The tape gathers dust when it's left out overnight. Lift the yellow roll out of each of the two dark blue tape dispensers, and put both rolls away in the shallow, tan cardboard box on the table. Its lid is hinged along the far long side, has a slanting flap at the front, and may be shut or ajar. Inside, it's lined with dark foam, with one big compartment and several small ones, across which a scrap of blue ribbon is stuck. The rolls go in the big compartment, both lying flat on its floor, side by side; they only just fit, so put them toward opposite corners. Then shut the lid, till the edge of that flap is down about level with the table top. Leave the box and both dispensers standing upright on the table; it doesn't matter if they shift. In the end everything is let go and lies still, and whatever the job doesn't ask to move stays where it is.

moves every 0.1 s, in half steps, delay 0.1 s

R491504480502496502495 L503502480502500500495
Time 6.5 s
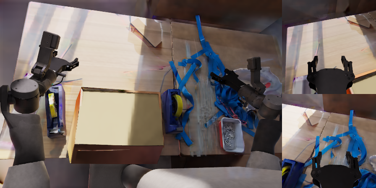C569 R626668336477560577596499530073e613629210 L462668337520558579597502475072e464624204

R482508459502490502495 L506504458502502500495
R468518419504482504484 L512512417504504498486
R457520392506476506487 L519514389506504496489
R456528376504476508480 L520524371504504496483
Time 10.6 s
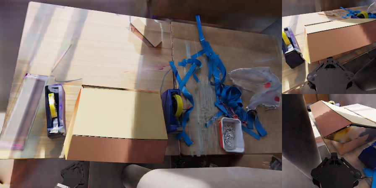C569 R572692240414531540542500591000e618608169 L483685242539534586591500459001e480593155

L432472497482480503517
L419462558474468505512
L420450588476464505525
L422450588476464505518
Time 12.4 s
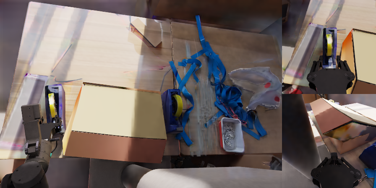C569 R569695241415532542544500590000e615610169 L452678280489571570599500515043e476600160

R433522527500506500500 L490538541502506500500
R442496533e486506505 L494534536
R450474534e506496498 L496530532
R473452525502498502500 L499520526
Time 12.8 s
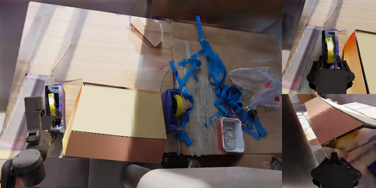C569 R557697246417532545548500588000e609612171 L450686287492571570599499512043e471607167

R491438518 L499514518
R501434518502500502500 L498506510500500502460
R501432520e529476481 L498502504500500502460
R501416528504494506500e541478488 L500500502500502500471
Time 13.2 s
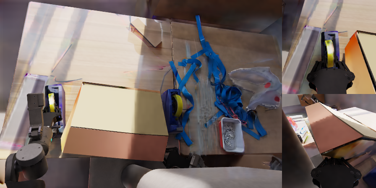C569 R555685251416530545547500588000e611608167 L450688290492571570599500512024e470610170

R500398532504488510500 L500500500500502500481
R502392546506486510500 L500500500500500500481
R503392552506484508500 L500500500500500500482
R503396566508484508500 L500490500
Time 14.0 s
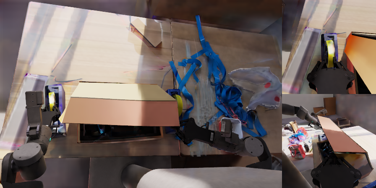C569 R555647273406518528529502596000e627613179 L450683290492571570599499511019e470608169

R505436600504488498500 L496426500
R505446606504492498500 L498440502
R507454612502496496500e534516622 L498454502
R506470584500498494500e537500594 L498476500
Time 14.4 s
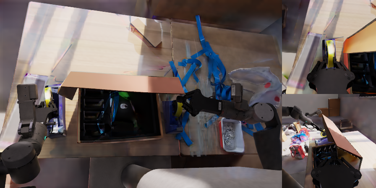C569 R556634293404518521521501598000e636619201 L450670290492571570599500511019e470605166

R505486554500498492500 L496490500
R501496522
R502498508
hold
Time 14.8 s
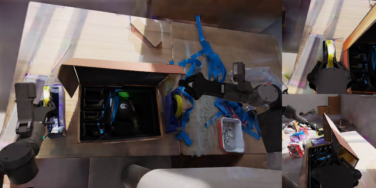C569 R557630303404521520520500598000e640620213 L450668290492571570599500511019e470605166

hold
R505514484 L507498480502510508490
R510526467 L516496461507520514490
R528546449496512496514 L535498428511538525490
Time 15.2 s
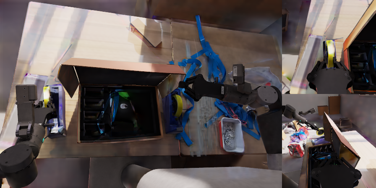C569 R558632301404521520520500598000e640619210 L451667288493568573600504506019e469601163

R541562436492524492508e525456395 L547498406516550535490
R546560450485538489516e516448385 L572514422514554537490
R547550470481546485510 L586524456514554537490
R547542478479550483519 L604524499518556535490
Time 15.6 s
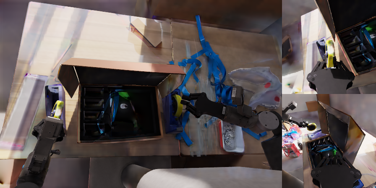C569 R566644292412529538541505591015e642611191 L462666275504558582591532474019e466585154

R547542478479552483513 L611528523518556535490
R541544480481552485520 L616524538520556535490e478554537
R539546480481552485514 L618524540522556535490e480560543
R529550481479552485509 L616522540522554535490
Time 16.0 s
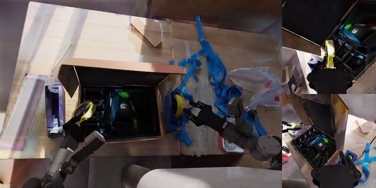C569 R576654289437547562573509568039e634604172 L484671279523550583560560447019e460590160

R521552483481550485500 L616522540522556537490
R511554483481550487500 L616520542522556537490
R507558484481552487500e397502473 L614520543520556535490
R503552486483546489500 L614520541520556535490
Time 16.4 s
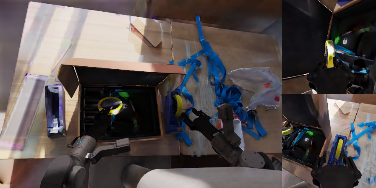C569 R582666286471562573594505534044e617602163 L508677287543548576516579441019e455602172

R501550486484540491500 L614520543522556537490
R502536492488528495500 L606518539520550533490
R498520496494516496500e500512510 L594514535519544529490
R502508500498508496500e533510510 L565508525513530517490
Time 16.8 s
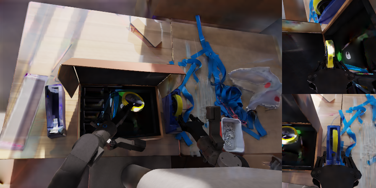C569 R583674284493570571600501509044e602603162 L530682294557552564473585455019e454613188

R496504498 L543502516506518510490
L518502509504508506490
L508498504
hold
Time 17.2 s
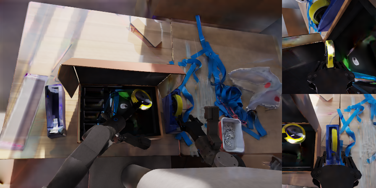C569 R583675284495571571600500507044e606605163 L537682296560553560462585463019e455618195

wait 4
R501520516 L504522504
R502542532500498500500 L506546506
R502548540e522544545 L508556506
R502544542500498500500e526542547 L508554508
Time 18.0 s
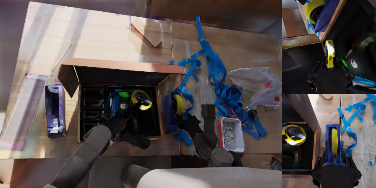C569 R583681287495571570600500508044e606608167 L538688297560553560462585463019e457619196

R500536538 L510544510
R498530534 L511536512
R497522524 L510524510
R497514518e515514521 L506518508
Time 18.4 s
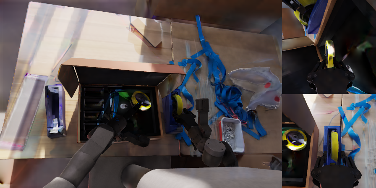C569 R583688294494571570600499509044e609615174 L540697299560553560462585463019e461622200

R498506510502500502460e523508513 L504510506500502500514
R500500504502498500460 L502510502498502500514
R500500500500500500470 L502514502498500500522
R498500500500500500482 L506514504500500500514
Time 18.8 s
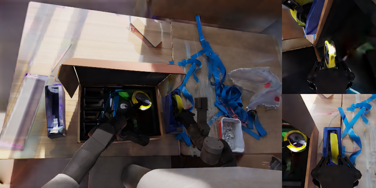C569 R583689296494571571600500509019e611616177 L540699300561553559462585463033e463623202

R498498502500500500482 L506512504500500500507
R498498502500500500482e514502505 L504512506
R498490500e518500503 L490506492
R498480500 L477502479
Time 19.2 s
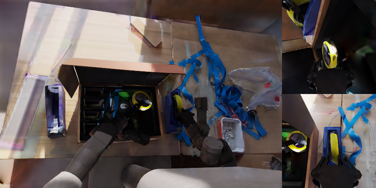C569 R583689296494571570600500509019e612616177 L541701301561552559463585463042e463624203

R500454502 L468498469
R500434502 L468492469
R500424502 L473458475
R502424502 L477426479
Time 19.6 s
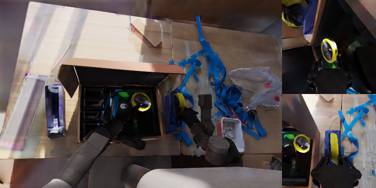C569 R583680296494571570600499509019e613615176 L536699295561553559462585463042e459621199

R502438502 L467410484498502502500
R502452504 L455412482496506502500
R502476500 L439414481494510504500e420434492
R500490502 L429416479492512506500e412422500
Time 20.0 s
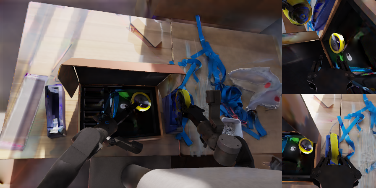C569 R583669296494571570600499509019e613614174 L529681292562555556461584462042e448611193

L423418480492512508500
L423420480492512506500
Re514500503 L443442485494510506500
Re514500505 L461466490496508506500
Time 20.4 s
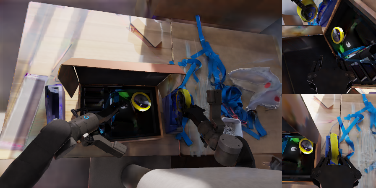C569 R583669296494571570600499509019e614614174 L514665288564560548455580460042e432595194

L484486493
L494498496
L500502496
hold
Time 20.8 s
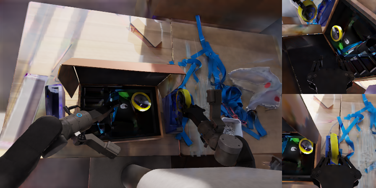C569 R583669296494571570600499509019e615614174 L511662288564561546453579460043e429590195

hold
hold
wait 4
R499500488506490496490 L486500499498494498500
R499498476512478491490 L470500497496488494500
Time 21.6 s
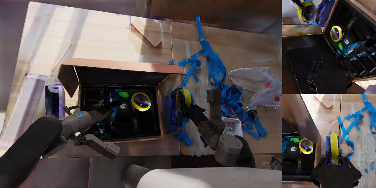C569 R583668296493570571599499510019e618613174 L511662287564561546454579460043e429589194

R497500446519458483490 L434504493487476489507
R497498430529444475490 L401508489481466487507
R492506420529440471490 L387512485481464487509
R490510424529440473490 L389512483481464485506
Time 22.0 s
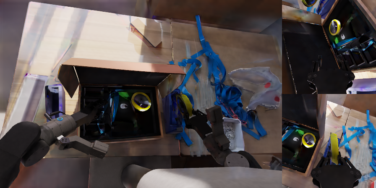C569 R582665287478557579590480539019e637601172 L497662286561560552470578445049e428582188

R477514445529440473490 L387512485481462485508
R466522462529440471490 L387510487481462485506
R449524486531440472490 L387510485479462485508
R440528503531440472490e513536551 L387508485481462485506
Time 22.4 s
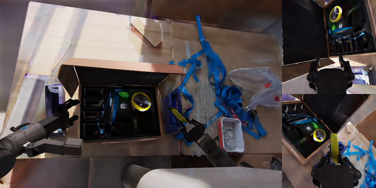C569 R575667278453545576559452565019e652593179 L475663284554560559497571430059e431577180

R436526511533442472490e503546554 L389508485481464485508
R439526513533442474490 L387510485481464485506
R437526513533442474490 L405508489485470489506e513504483
R439526515533442472490 L423506490488474491500e515510483
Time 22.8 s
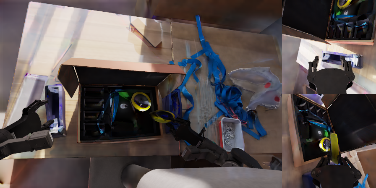C569 R561672279430539560517428567019e654601191 L453664281546563563524560423068e432574176

R437524515533442474490 L450500498494482494500
R437522517535442474490 L466502500496490498500
R435524517535442474490 L484502499498494498500
R433522517533442474490 L494502500e510514494
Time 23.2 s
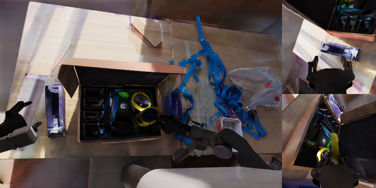C569 R548677280417543535475414545019e651610206 L444665280542564565535555424070e434576175

R441520517529448477490 Le512516491
R449516517527454481490 L496498504
R465512512519470487490
R476508509512482491490
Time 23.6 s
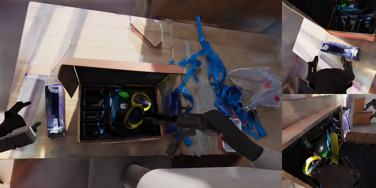C569 R537681282415550515451414515019e645616220 L443665280541564565535554424070e435577174

R490506502504492496490
R496502504
hold
hold
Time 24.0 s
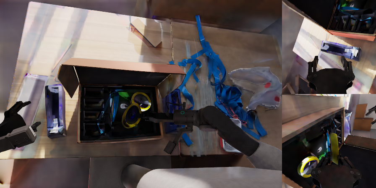C569 R534681283416553511448415507019e643617224 L443665280541564565536554424070e435577174

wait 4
R496522498
R492546494
R490558490
R488558491
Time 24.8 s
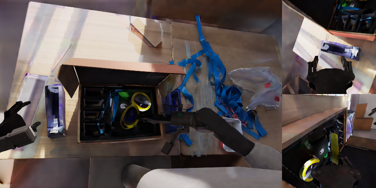C569 R533687282416552511448415507019e641619224 L443665280541564565536554424070e435577174

R489546488
R489536487
R492526490
R494520492
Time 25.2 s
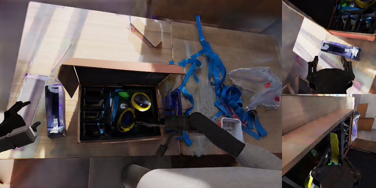C569 R531696280416553511448415507019e637621225 L443665280541564565536554424070e435577174

R496514496500500498515
R498510498500500498515
R498514500500500498523
R494516502500500500513
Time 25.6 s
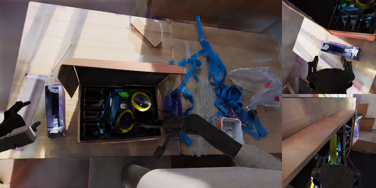C569 R530698279416553511448415507034e635622225 L443665280541564565536554424070e435577174

R494516502500500500507
R496516500
R514508499500500494500
R534504496499498488500
